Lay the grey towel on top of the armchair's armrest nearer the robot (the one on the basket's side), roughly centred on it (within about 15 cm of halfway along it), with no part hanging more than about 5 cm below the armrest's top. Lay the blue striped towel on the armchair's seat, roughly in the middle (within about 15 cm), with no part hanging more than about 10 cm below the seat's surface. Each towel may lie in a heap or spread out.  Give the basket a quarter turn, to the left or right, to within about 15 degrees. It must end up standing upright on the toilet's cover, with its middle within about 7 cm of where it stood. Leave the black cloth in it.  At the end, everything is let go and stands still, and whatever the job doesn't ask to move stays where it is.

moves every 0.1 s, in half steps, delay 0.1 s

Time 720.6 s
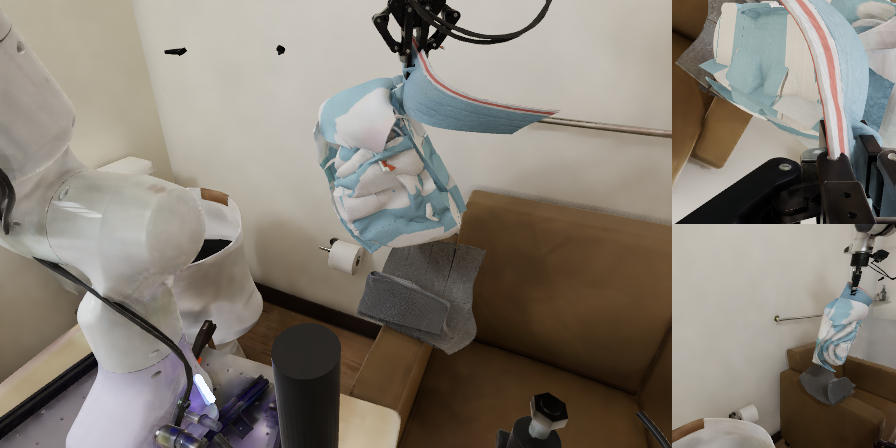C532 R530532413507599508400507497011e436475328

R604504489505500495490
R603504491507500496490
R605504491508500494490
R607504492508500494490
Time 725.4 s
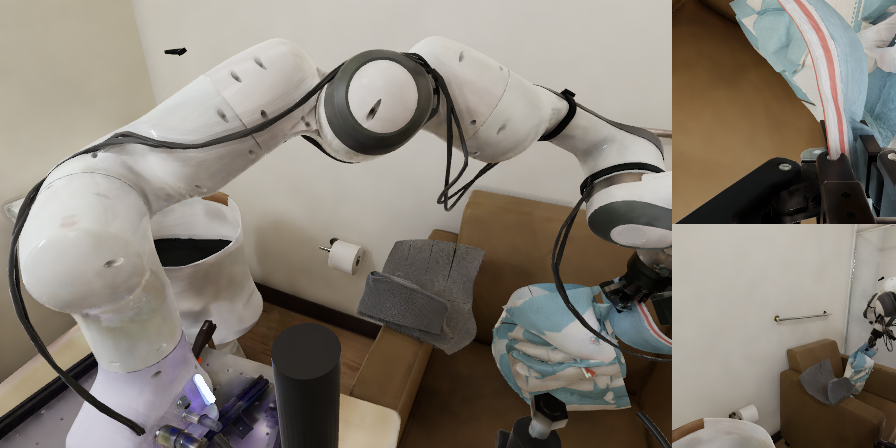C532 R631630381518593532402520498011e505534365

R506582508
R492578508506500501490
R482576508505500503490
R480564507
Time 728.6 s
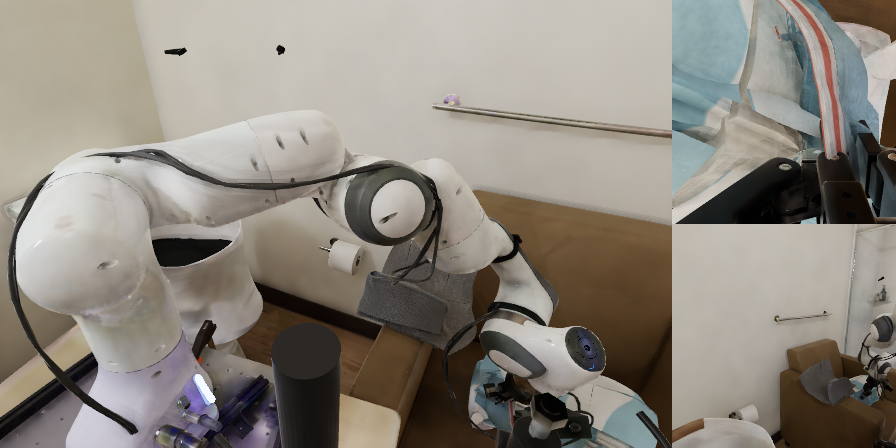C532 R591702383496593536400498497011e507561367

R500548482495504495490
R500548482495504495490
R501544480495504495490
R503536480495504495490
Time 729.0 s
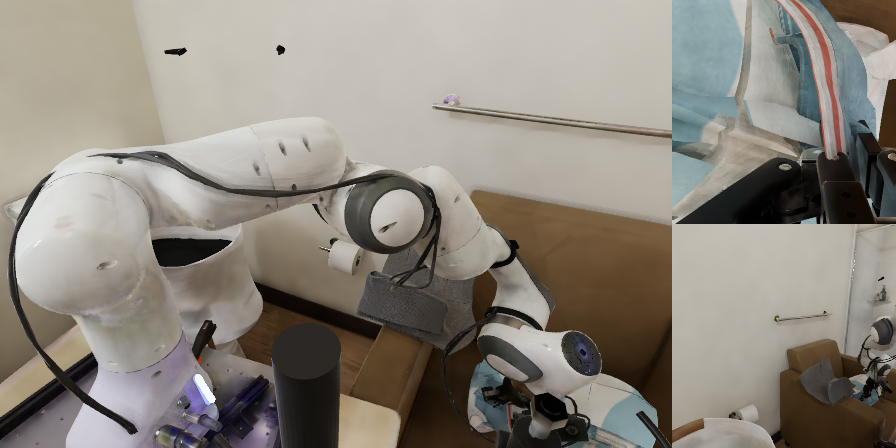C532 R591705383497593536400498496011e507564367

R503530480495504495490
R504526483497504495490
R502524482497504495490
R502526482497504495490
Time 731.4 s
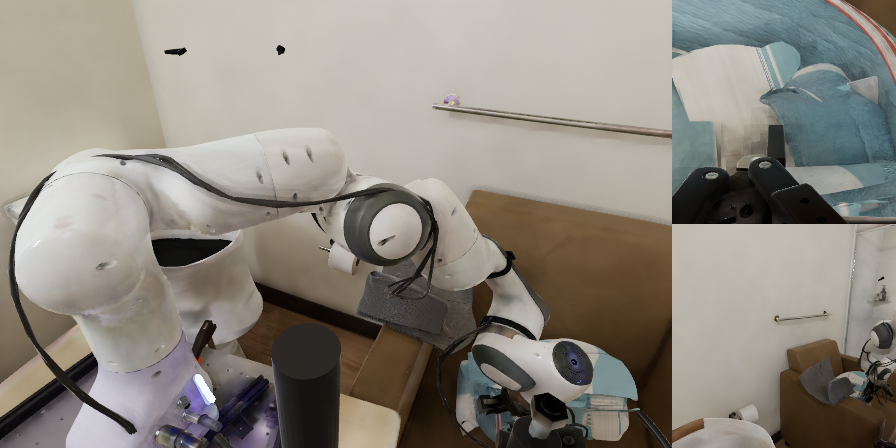C532 R591710381500594534400500499061e506568366

R500494500
R500494500
R500494500
R500464490
R501434480
R500392465
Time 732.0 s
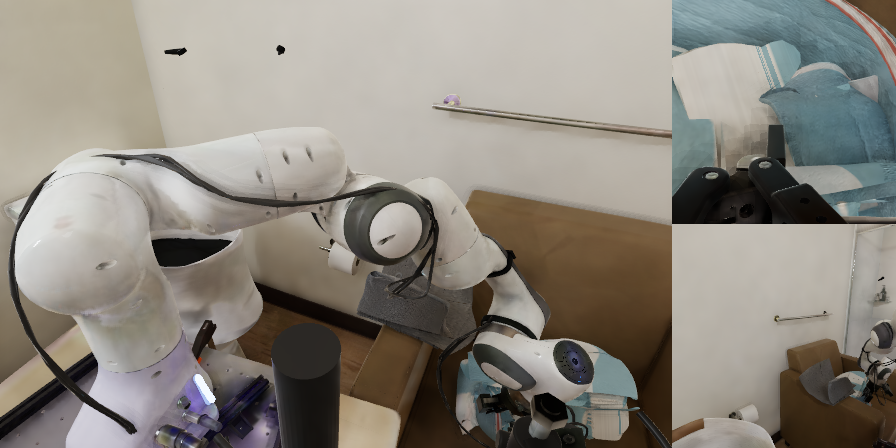C532 R592709381500594534400500499061e507566366

R495360453498502501500
R486340449493504502500
R476332449490506506500
R465332452484508506507
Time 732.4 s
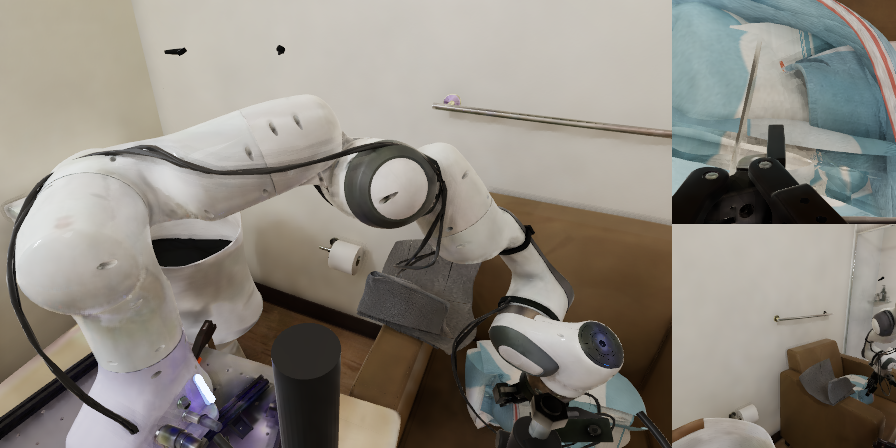C532 R596691376502594534400502501062e507552367

R460336453480514507507
R460340455477518509509
R459342457475520508500
R464344456475520508508
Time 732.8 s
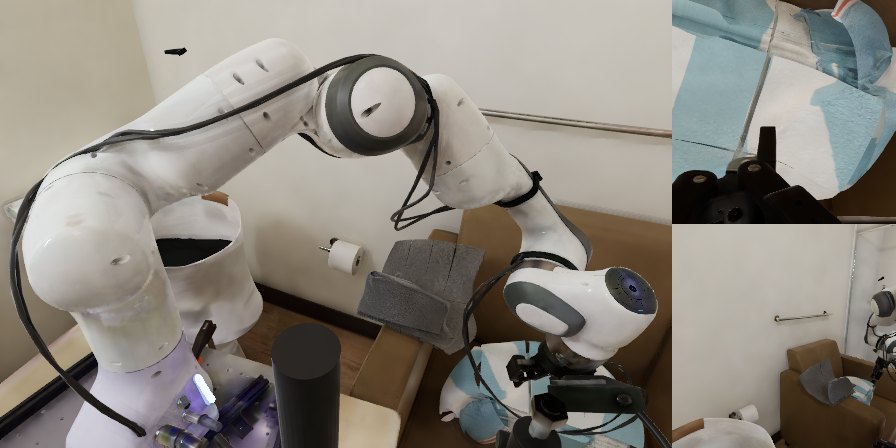C532 R596667369502597526400501505071e502532371

R466344454476522506500
R470344455478522507507
R472346456478522505500
R476346457478522505507
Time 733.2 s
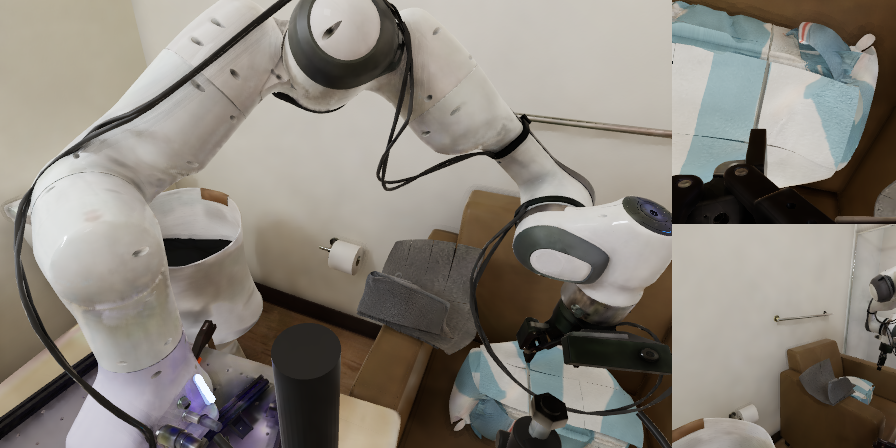C532 R594643364501599515401499514079e494517375

R478348457478522505505
R481362462479520503506
R485378468481518501500
R487422478487514501500
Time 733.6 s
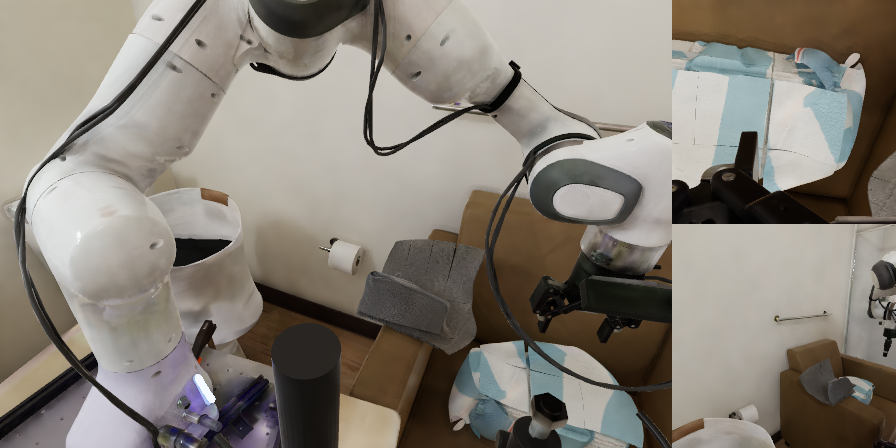C532 R592621358500600505403499523086e486506375

R491460487492510500500
R494486492494506500500
R496498493494504500500
R498498493494504500500
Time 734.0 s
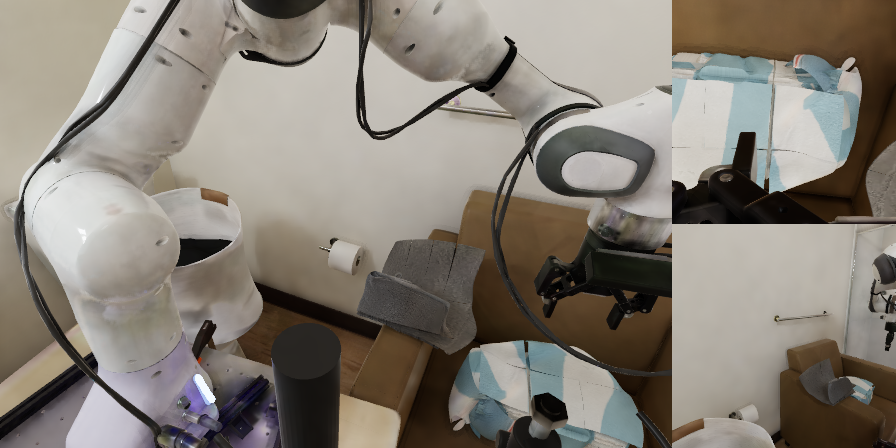C532 R591614356500600502403499526087e482502375

R501496494494504499500
R503496497
R503496497
R505496497
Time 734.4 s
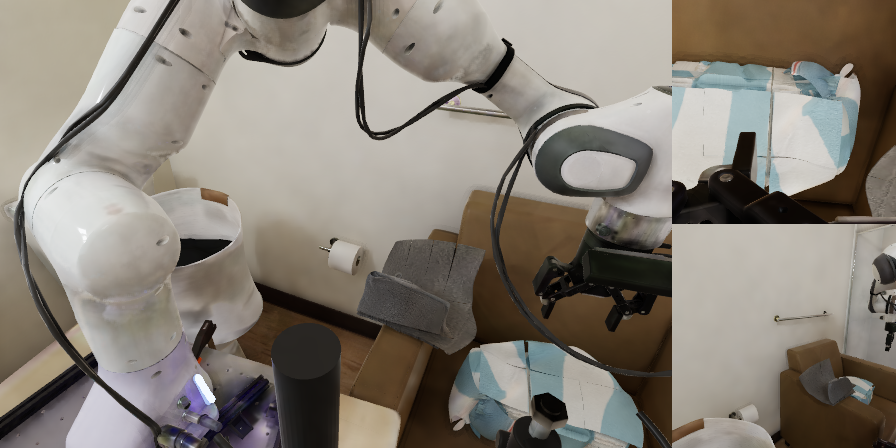C532 R591614356499600500404499528087e482502375

R505498497
R504498499
hold
hold
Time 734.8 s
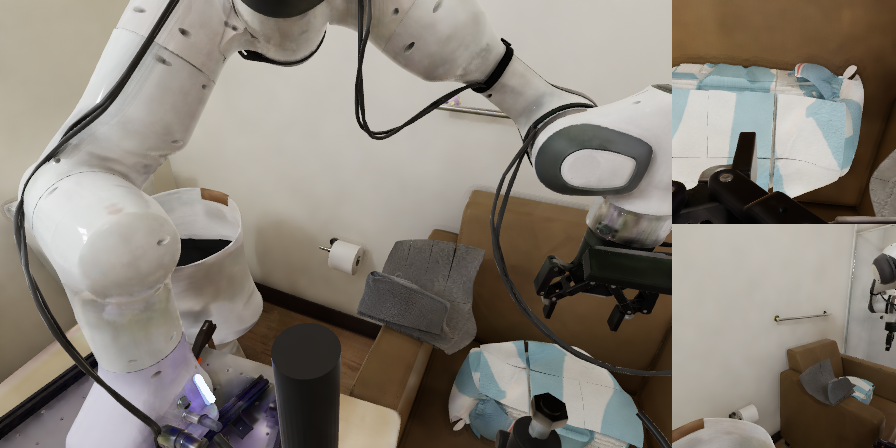C532 R591613356500600500404500528087e482502375

hold
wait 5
R499502504e500500500
R494504515e498498501
R488508532501502502500e495496505
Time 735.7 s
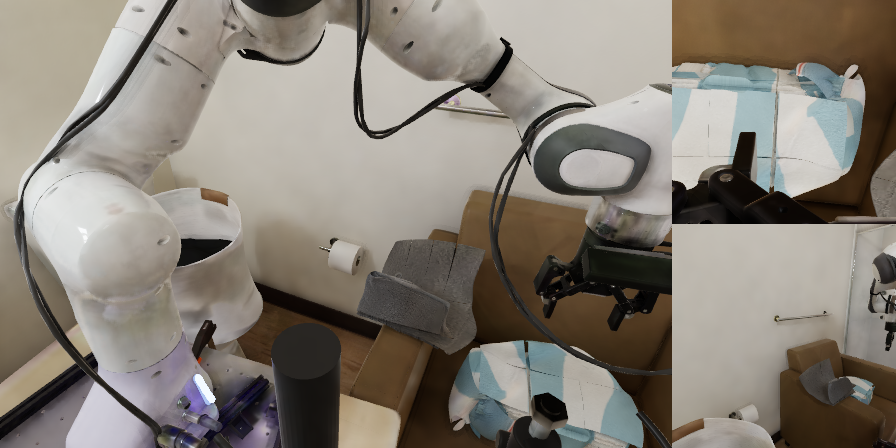C532 R591613356500600500404500528087e482502376

R480514555501506502500e488494507
R472518578501508504500e483492510
R461522598501508504500e478488513
R451526616501510504500e473486516
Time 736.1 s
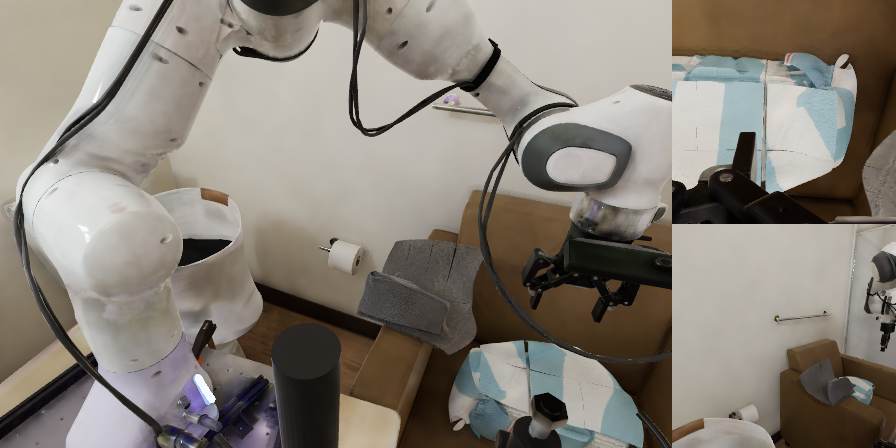C532 R588615364498600500405499530087e480501377

R437526629503512505500e467482517
R424528640502514507500e463480516
R412528647500514506500e459476515
R398526654500514506500e453474513
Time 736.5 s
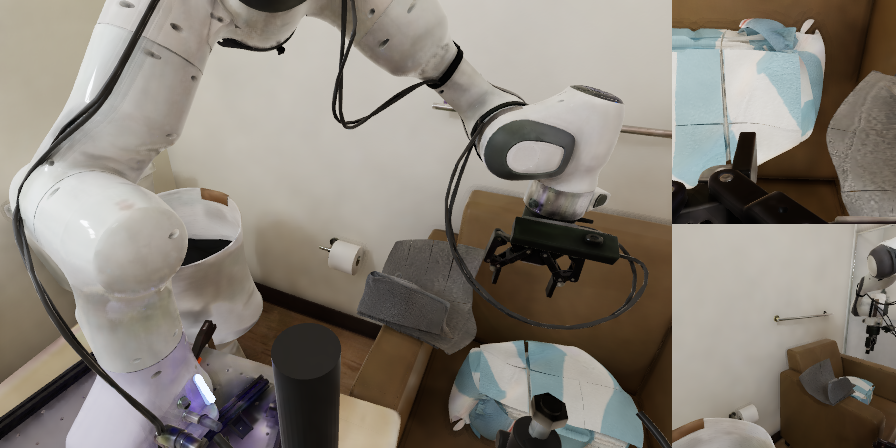C532 R579619384496600500407496535087e475499380

R382524660499514506500e450472512
R367522663499516506500e446470511
R350520663499516506500e442470510
R337518659499516504500e439470505
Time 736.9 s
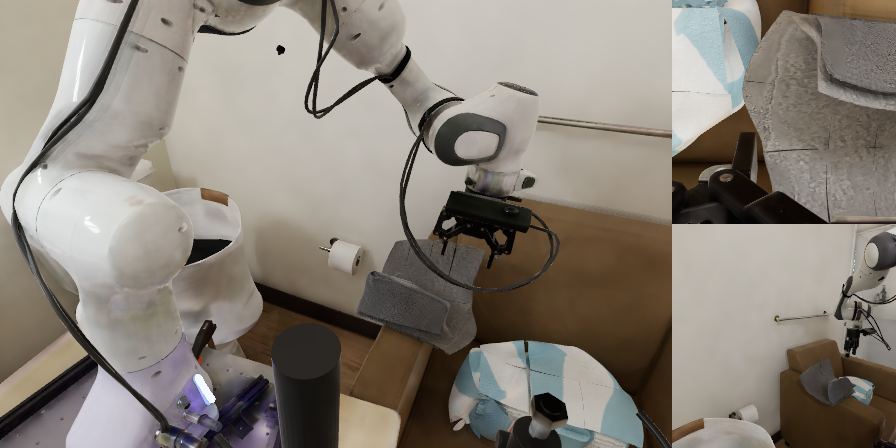C532 R561623411493600500409494541087e467496384

R322516652497514503500e437468503
R310512642497514503500e436468499
R298508633496514501500e435468494
R289504619496514499500e435468490
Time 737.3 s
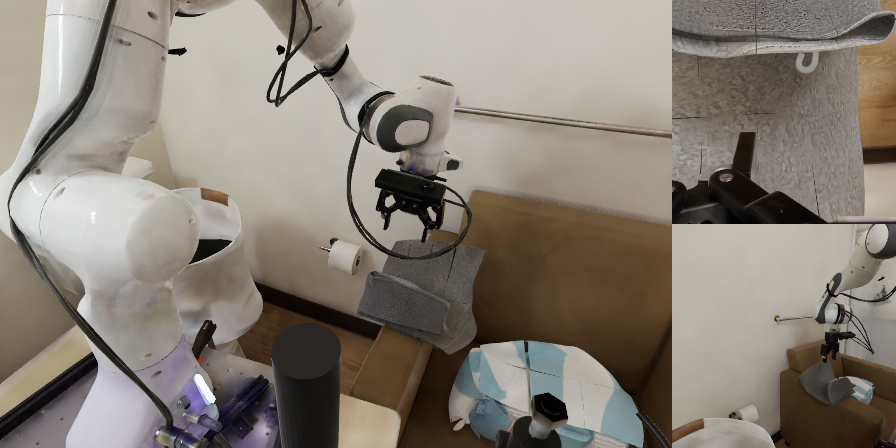C532 R533626439492600499411493546087e457492385

R280502604498512500500e434468486
R274500588498512500500e434470482
R273496569499512498500e435470478
R273494553499512498500e439472472
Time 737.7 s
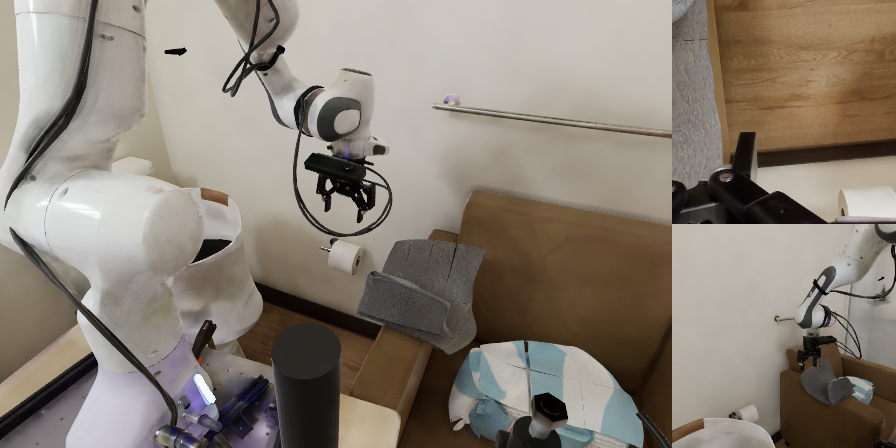C532 R498626459493600499413494549087e446488384

R275492535501510496500e440472469
R279492519501510496500e445474466
R287492503501510496500e447476464
R295492486503508497500e452478461
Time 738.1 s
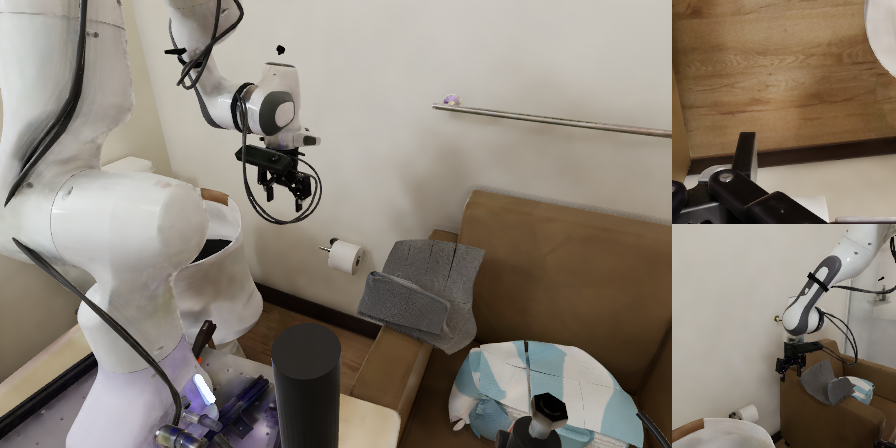C532 R460624468495600501414496551087e436484381

R308490475503508497500e454480460
R321492464503508497500e459480459
R336492455504508499500e463482458
R350492450504508499500e469484459
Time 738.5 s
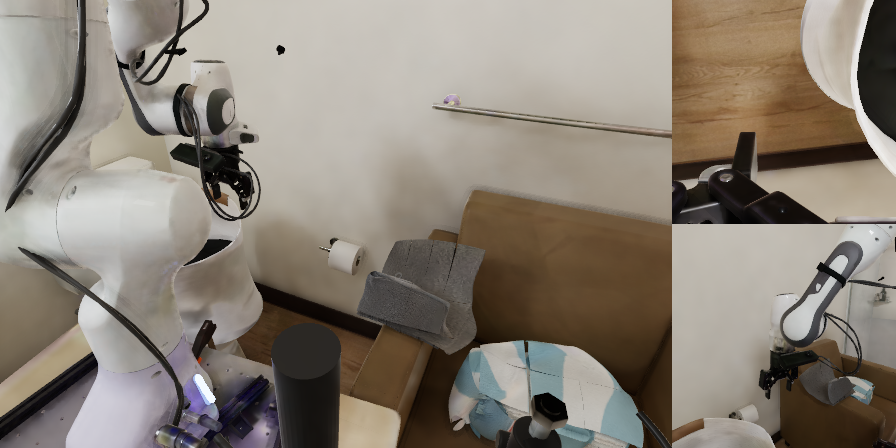C532 R427622467497600504414496552087e429481375

R365494446504508499500e473486460
R382494444502506499500e478488464
R400496444502506499500e482490467
R416498448502506500500e484492471
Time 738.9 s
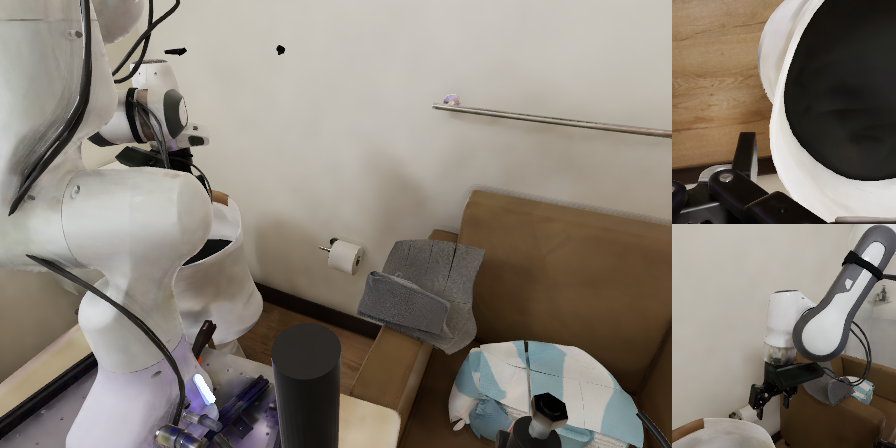C532 R402620460498600508415494552087e423478369

R433500454502506500500e487494476
R450502461500506500500e492496482
R466502469500506500500e495496486
R484504480498506500500e498498493
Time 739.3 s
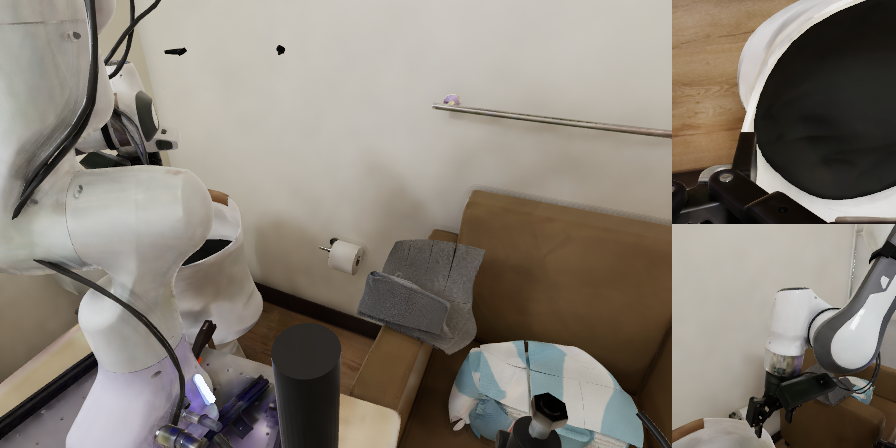C532 R390619453497599511415492551087e421477364

R499504489498506500500e500500500
R507506496496506499500
R510506500496506499500
R512508501496506499500
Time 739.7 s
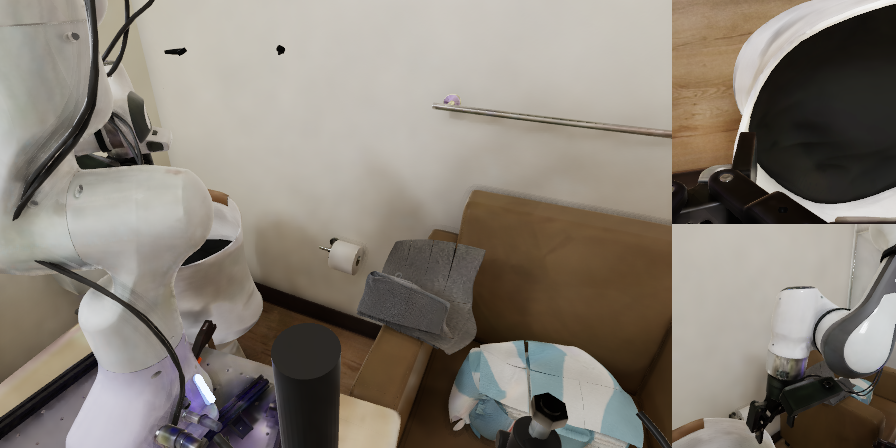C532 R387619451497599512415492552087e421477363

R512508501496506499500
R512508501496504499500
R510506500
R504506499
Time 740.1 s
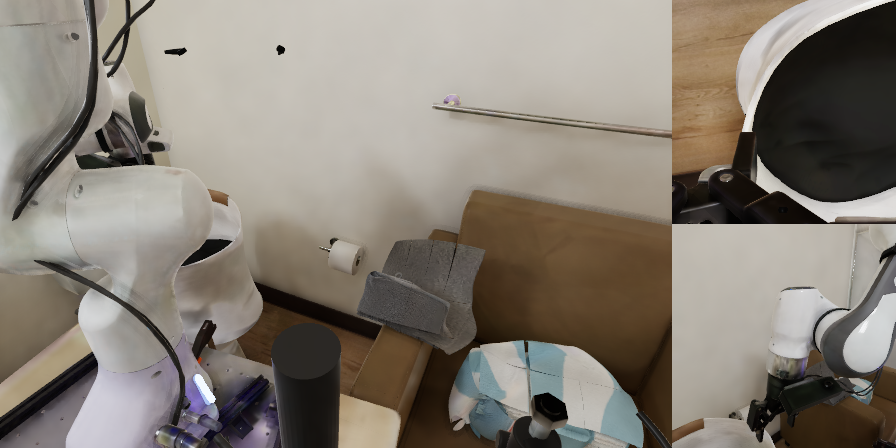C532 R388619451498599512416492553087e421477363

R500506498
R498506500
R498504501
R497502503
